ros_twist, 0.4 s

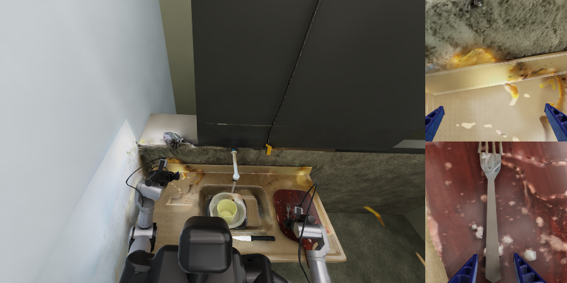R 285 -545 44, 44 -13 -89, -28 -96 0, 38. L 537 221 225, 81 -11 -57, -14 -99 -2, 103. Camera -48 -28 1138, 68 -2 -73, 1 -100 3

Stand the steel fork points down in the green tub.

right_twist: {linear: {x: 0.000, y: 0.003, z: -0.018}, angular: {x: 0.00, y: 0.00, z: 0.00}}
right_gripper: {position: 0.038}
left_twist: {linear: {x: 0.000, y: 0.000, z: 0.000}, angular: {x: 0.00, y: 0.00, z: 0.00}}
left_gripper: {position: 0.103}
